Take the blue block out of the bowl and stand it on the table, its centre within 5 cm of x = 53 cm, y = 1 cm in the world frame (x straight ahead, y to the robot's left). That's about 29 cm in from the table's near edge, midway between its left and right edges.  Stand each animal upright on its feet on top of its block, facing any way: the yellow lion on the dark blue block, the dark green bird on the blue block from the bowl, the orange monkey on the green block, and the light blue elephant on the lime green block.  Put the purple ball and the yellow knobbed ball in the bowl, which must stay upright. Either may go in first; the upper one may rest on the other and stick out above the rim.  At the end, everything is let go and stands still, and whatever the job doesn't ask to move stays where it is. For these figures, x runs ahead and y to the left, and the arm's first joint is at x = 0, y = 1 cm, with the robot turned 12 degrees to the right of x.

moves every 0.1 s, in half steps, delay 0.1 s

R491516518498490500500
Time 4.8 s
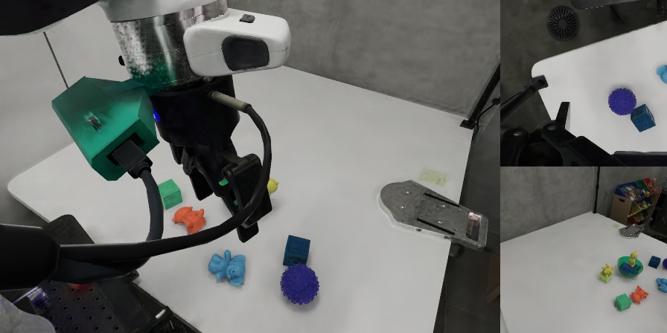C543 R495576304516598488441519578088e377485265

R482532534494480499500
R474550554492468500500
R470558563489460498500
R472554556489462498500
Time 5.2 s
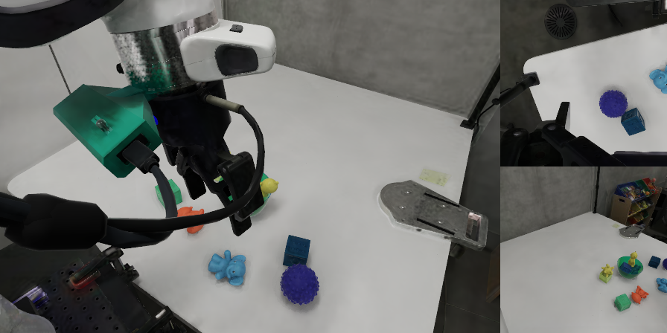C543 R492580309516598487434521572088e378485264

R474554556487460498500
R475554558487460498500
R476550556487462498500
R475552560487460498500
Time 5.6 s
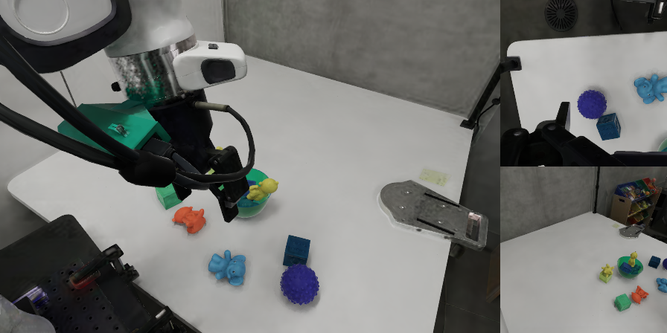C543 R487589318519597485422524558088e381483265

R474554562487458498500
R475550558488462500500
R473552560488460500500
R474554564486460501500
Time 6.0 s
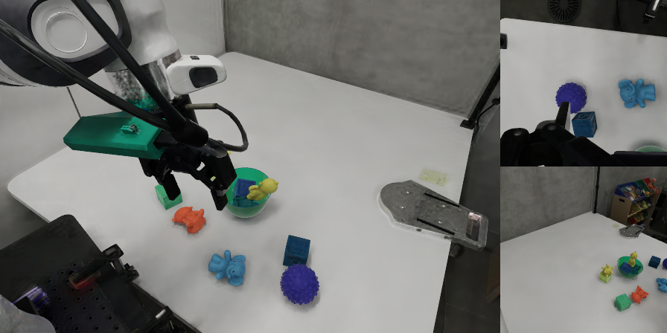C543 R482597327522596483413527541088e387481268

R477552560488462500500
R476554562486462501500
R474556564486460501500
R476552562486462501500
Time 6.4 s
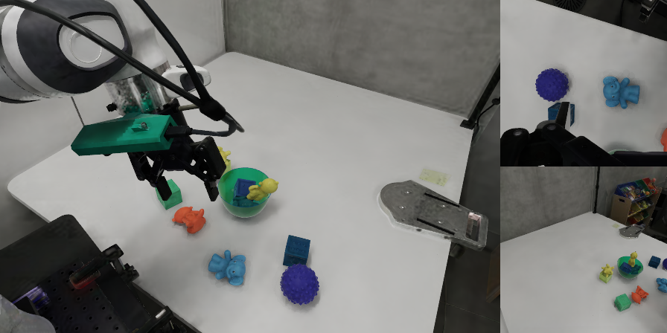C543 R477604335525595482407529523088e393478274

R477554568486462503500
R477554572484462503500
R481550571486466503500
R480554575486464503500
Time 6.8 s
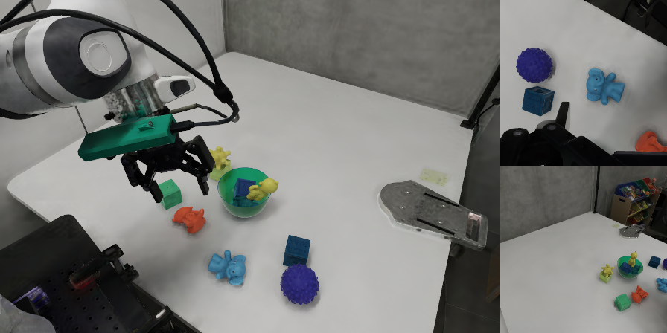C543 R472612344528594480404529503088e400476282

R479558578484464503500
R480554573486468501500
R478558576486468503500
R477560580486466503500
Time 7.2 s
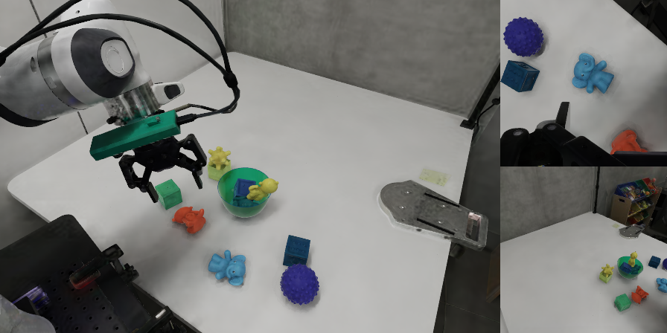C543 R467620352530593478405527482088e409476293

R478556576486470503500
R477560578486468503500
R477564580484468501500
R480560573484470501500
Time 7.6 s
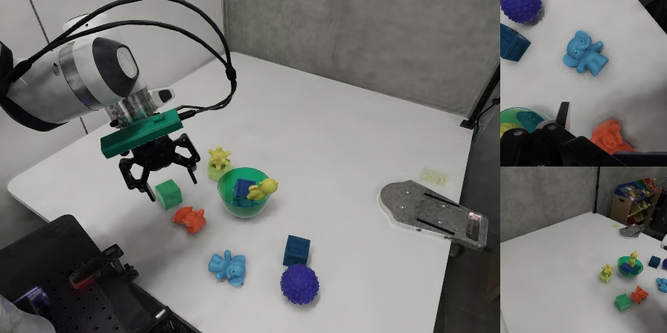C543 R463628361532592477410523464088e417479304

R478562574484470501500
R480564573482470502500
R483558569482470500500
R483562571480468500500
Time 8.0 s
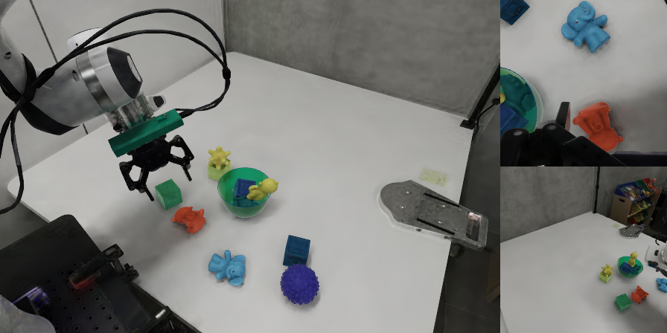C543 R458637371534591476416518448088e423484316

R484566573480466502500
R485562568480468502500
R489566567480466502500
R492566563480466502500
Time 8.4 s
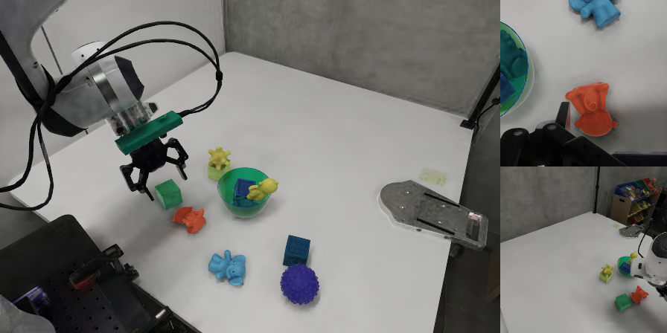C543 R453646379537589474425512434088e428491328

R493562558482468502500
R500544543486478501500e507548556
R507540533488482500500
R513534526487482498500
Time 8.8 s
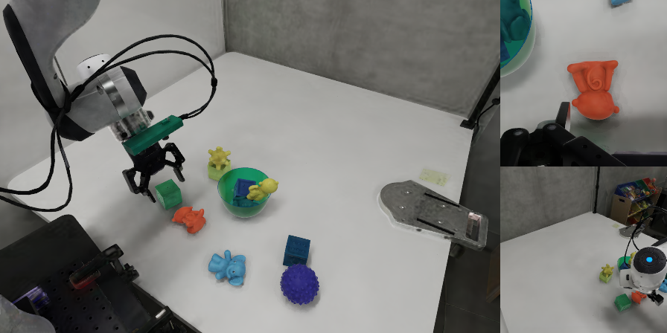C543 R451654385538588473434505425088e431498337

R516530521489482498500
R516528519489484498500
R516524517491486498500
R519520513493490497500
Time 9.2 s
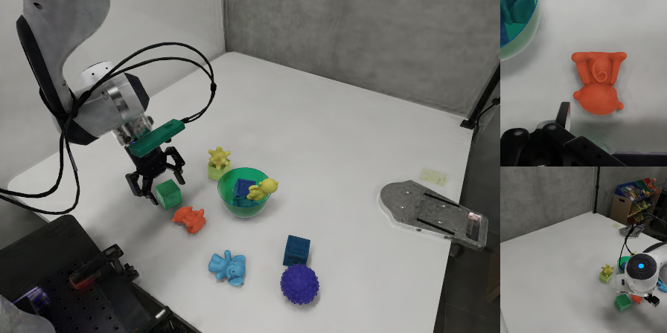C543 R451659387539588472440501420088e432502341

R522516508495492497500
R524514506497494496500
R523514504497496496500
R520512506
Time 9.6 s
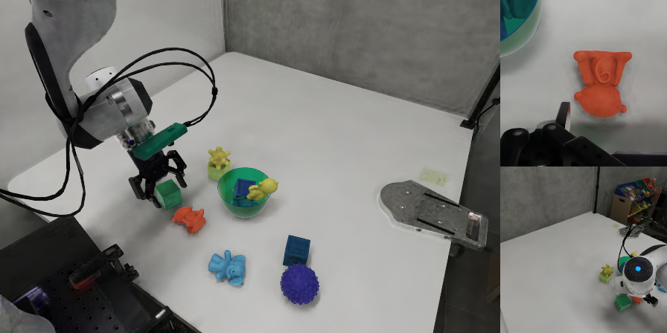C543 R452662387539587471441499419088e433505343

R516508509
R512504510
R511502512
R510500510
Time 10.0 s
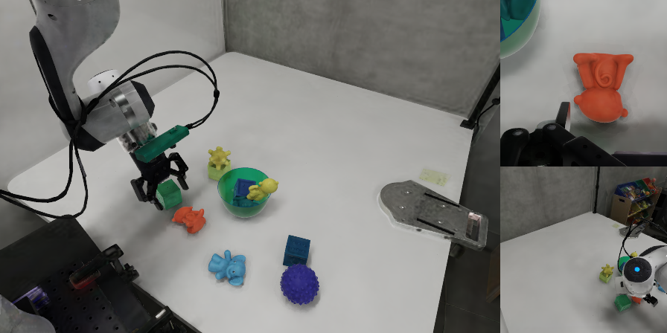C543 R453663387539587470441499419088e433506344

R510500508
R507500505
R505500503
hold
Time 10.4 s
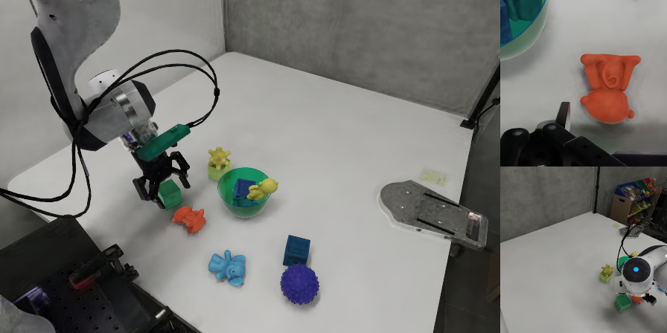C543 R454663388540587471442500418088e433506344

hold
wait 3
R506514497
R513530495
R519546492
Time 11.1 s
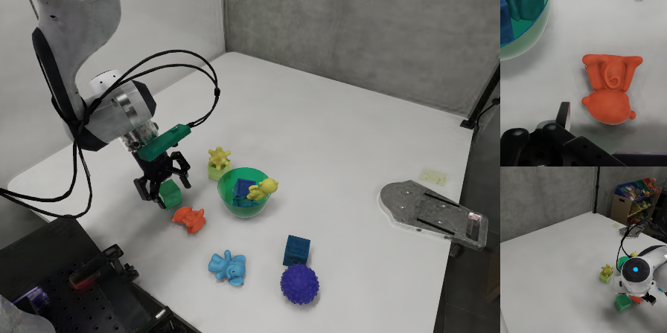C543 R454664388541587471443500418088e433507345

R519554492
R515554495502504502500
R508544500504506501500
R505536503506506501500
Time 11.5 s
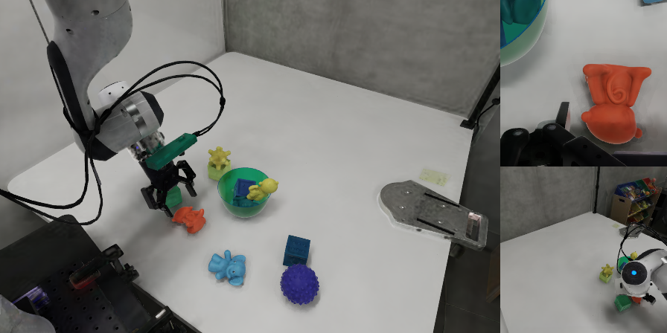C543 R458670385542585469444497417088e435511347

R501530504506506501500
R501528504508504500500
R500526502508504500500
R498524502508504500500
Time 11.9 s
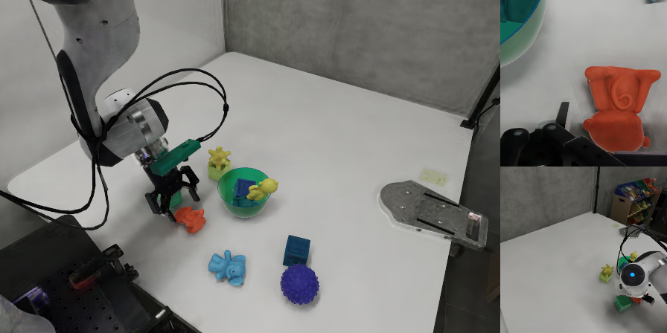C543 R460673385542585469444497417088e437514349

R498522500506506501500
R498522502506506501500
R497518505506506501500
R495514505508506500500
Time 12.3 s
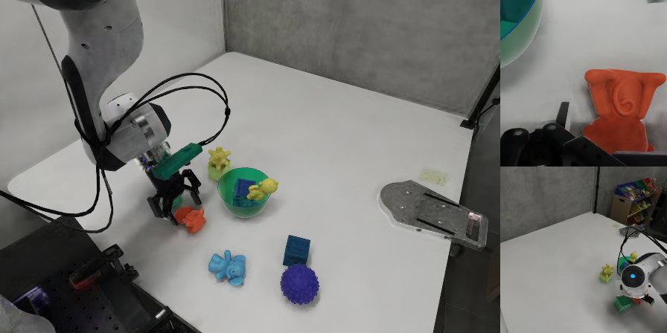C543 R461676384542585468443497418088e437516350

R493510505509504502500
R491508506509504502500
R491506506507504503500
R491506504506506501500
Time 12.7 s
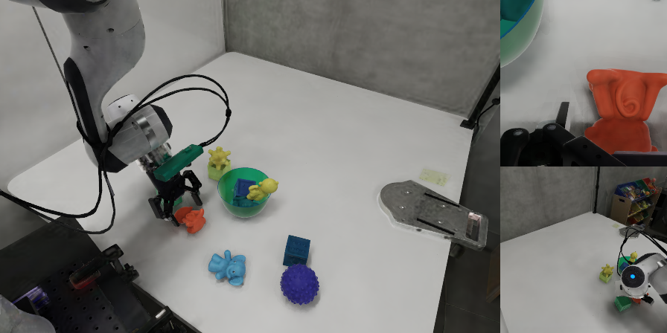C543 R461677384542585469443498418088e437517350

R492504502506504501500
R494504501
R498502498
R497500496
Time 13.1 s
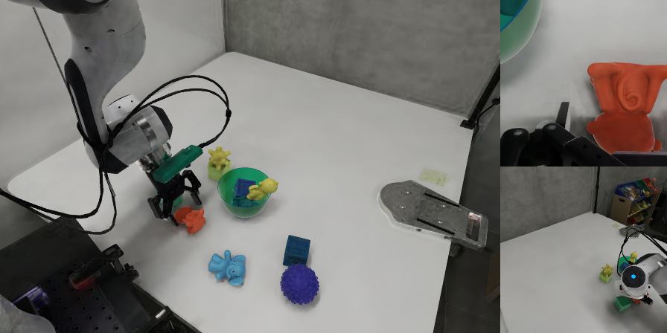C543 R460678385541586471442500419088e437517350

R499498496
R499498496
R499496496
R499496496
R500496498
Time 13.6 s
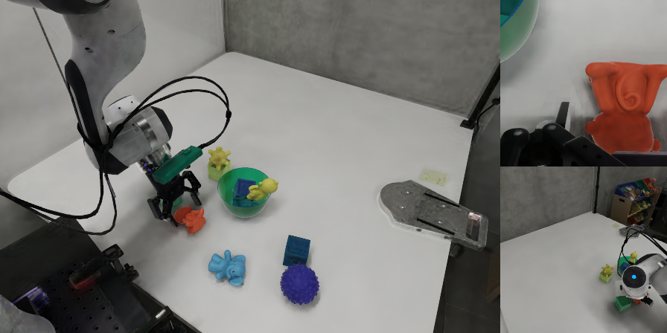C543 R460678385541587471442500419088e438517350

R500496500
R500496500
R500496500
R500496500
R500496500
R500496500
R502496500
R502496500
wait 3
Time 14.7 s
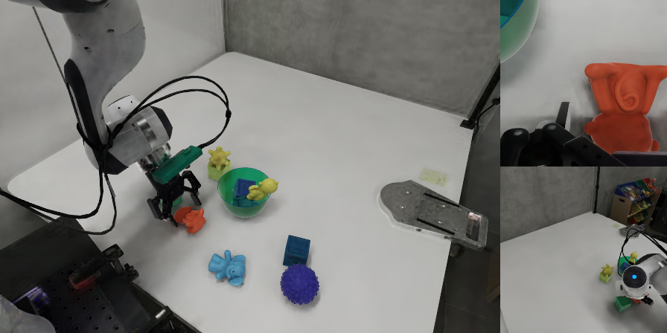C543 R460677385541586471442500419088e437517350

hold
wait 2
R500500500500500500460
R500500500500500500460
R500500500500500500460
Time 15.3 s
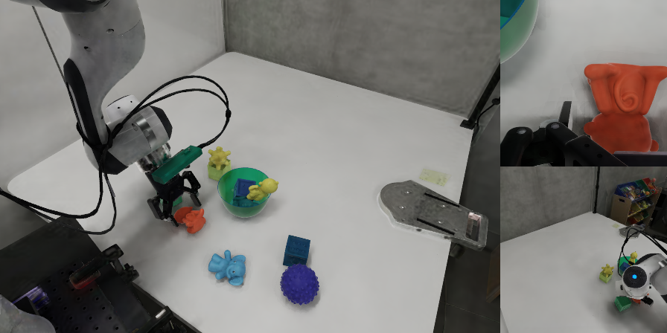C543 R460677384541586471442500419079e437516350

R500500500500500500460
R500500500500500500460
R500500500500500500460
R500500500500500500460
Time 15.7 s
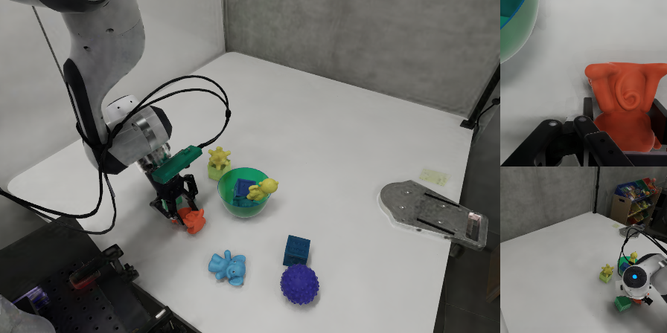C543 R460677384541586471442500419049e437516350

R500502502500500500460
R500502502500500500460
R500502502500500500460
R500502502500500500460
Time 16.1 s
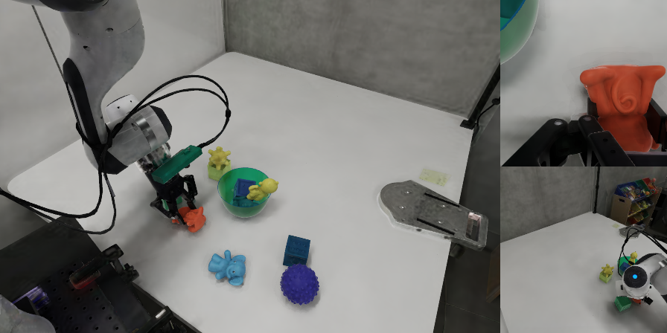C543 R460677384541586471442500419045e437516350

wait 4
R500482502
R500462502
R500452502506512491490
R498446498511522484490
R493448493516532477490
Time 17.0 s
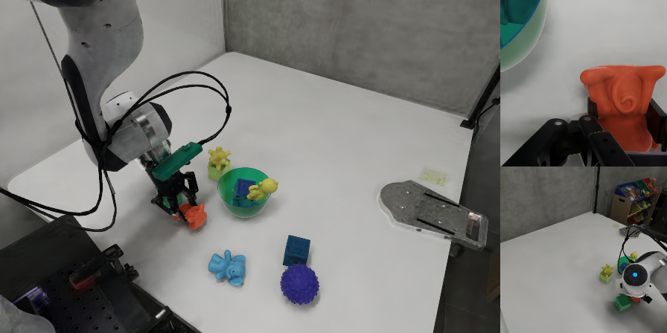C543 R461674386542587472440503420045e436514349

R492450489519536470490
R494452489520538468490
R496454491522538465490
R498454492524538465490
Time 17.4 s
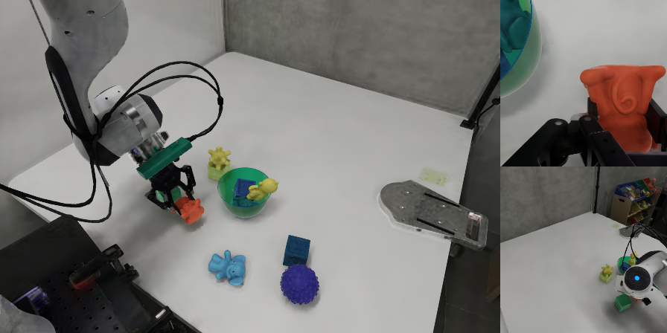C543 R459669387547584474428520433045e432511349

R501454494526538466490
R501454494526538466490
R501454494528536466490
R499456496528536466490
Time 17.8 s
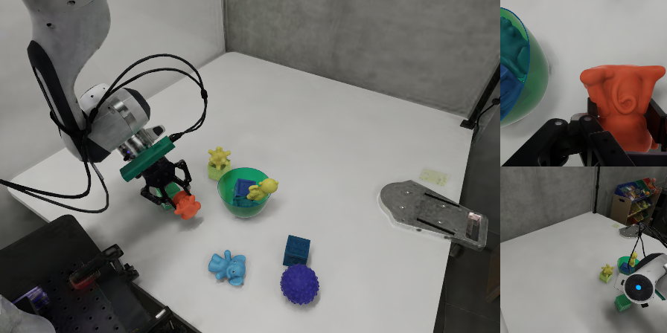C543 R458665388555580475421539452045e426509349

R497456496530534466490
R497458496530534468490
R498458498532534467490
R498458498532532467490
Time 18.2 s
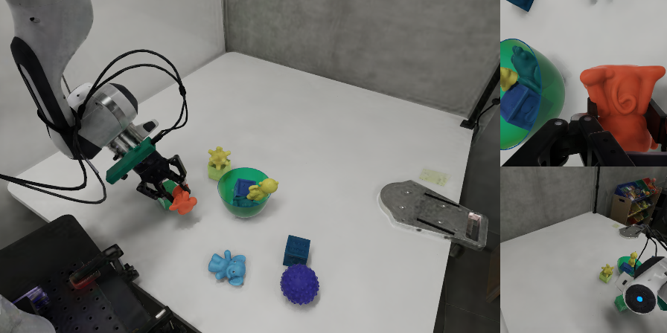C543 R457661389562575478422557475045e421507349

R496458499532532467490
R496458499535532469490
R494458501535530469490
R496458501537530468490
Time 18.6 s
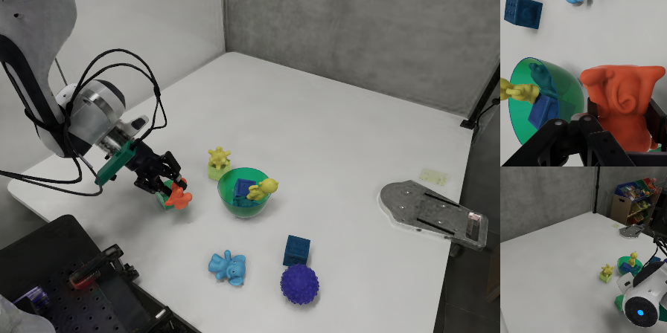C543 R455657391569569480429570499045e416506349

R496460501537528468490
R494462503537528470490
R495462505537528470490
R493462507539526470490
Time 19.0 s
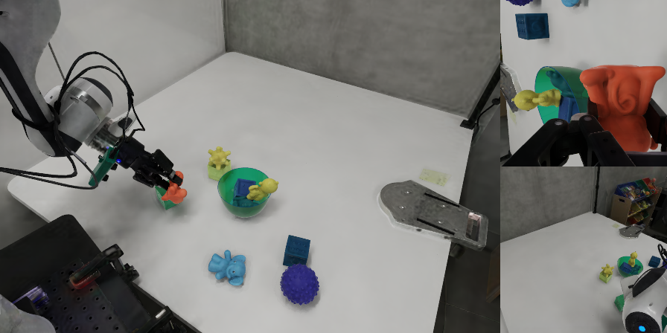C543 R453654392575563483441577524045e411506349

R494464509539526470490
R493466514541524471490
R493468514541524471490
R493470516541522471490
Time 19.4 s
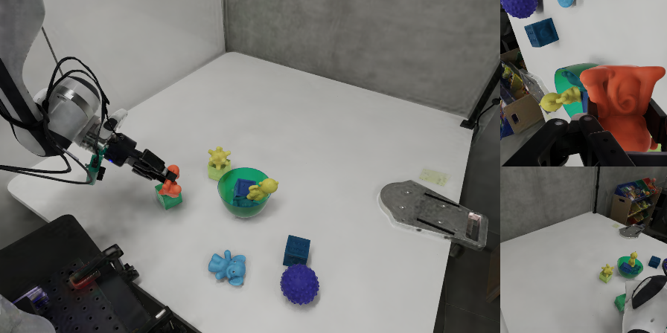C543 R451650394581557486456576548045e406506349

R493472516541522471490
R491476518541522471490
R491480518544520473490
R489486518544520473490
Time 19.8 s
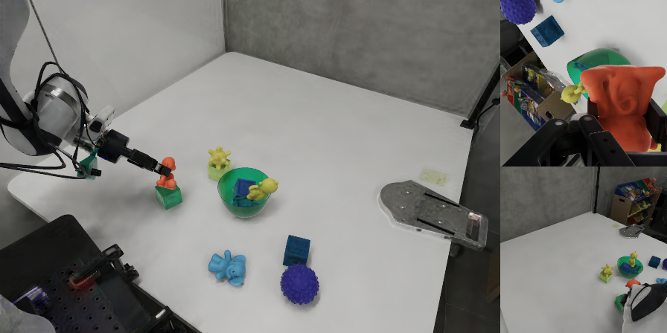C543 R449645397586550489471566569044e401506349

R489490518544520473490
R487494519544518473490
R488498521544518473490
R488506521544516473490
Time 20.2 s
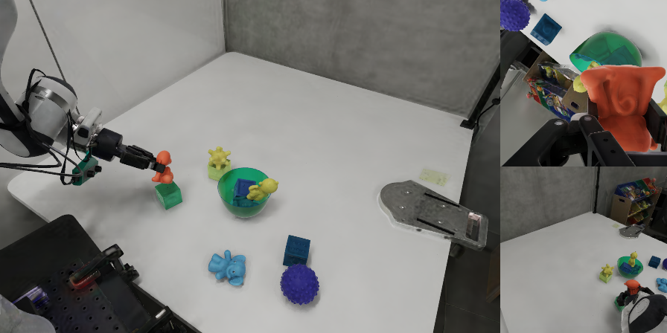C543 R446643399590543492484549586044e397508350

R488512521544516475490
R491520518544514475490
R495524515546514475490
R500528510544512475490
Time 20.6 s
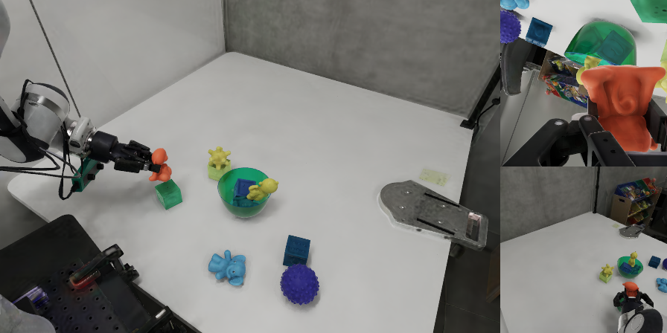C543 R443644402593535495495526596044e392513353

R502528508540512476490
R503524504531508480490
R505522503520506486490e458548512
R505522503510504490490e461542508
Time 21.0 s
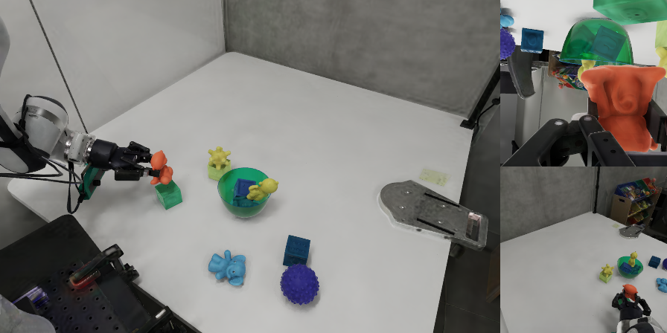C543 R443647403596528498501505600044e387519355

R502522502505504493490
R499526496503506495490
R499524494500506498490
R502522491498508498490e485524507
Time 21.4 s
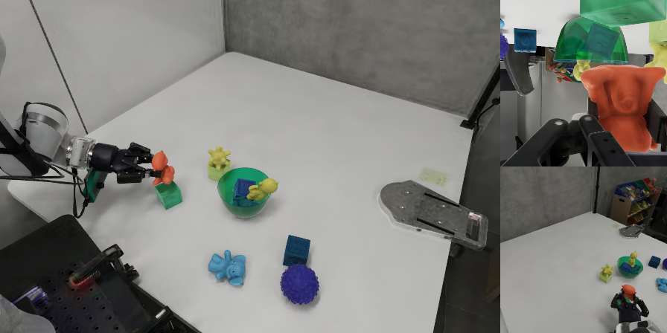C543 R443649404597524500500500600044e383523356

R502518491498508500490e489520504
R500514492496506501490
R498514492496506501490
R500514490496506501490
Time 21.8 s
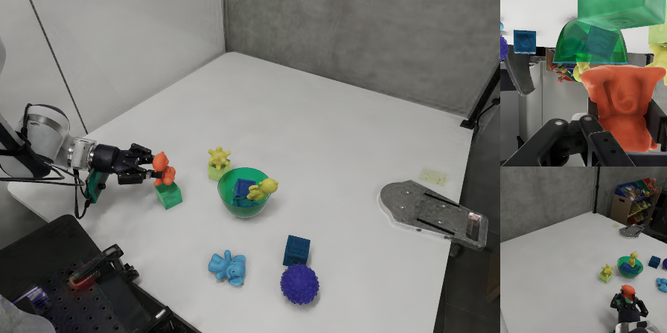C543 R443649404597524500500499600044e382524356

R500512492496506501490
R501508496
R500504500
hold
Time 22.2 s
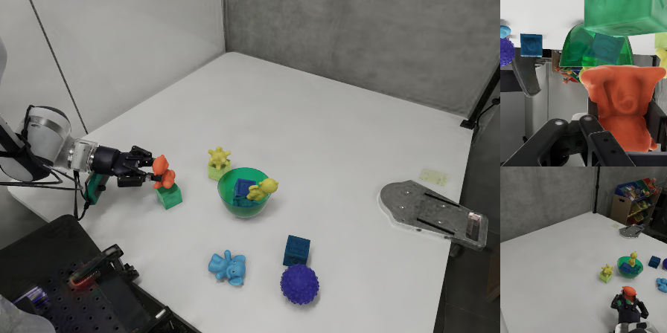C543 R443651403597524497503499600044e381525356

hold
hold
hold
hold
